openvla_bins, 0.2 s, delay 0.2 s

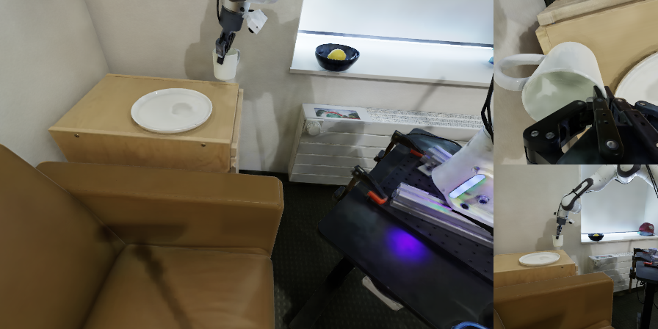R -91 -369 846, -32 62 72, -29 65 -70, 7. Camera 662, 6 -71 -70

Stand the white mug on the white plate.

113 140 114 130 128 127 1
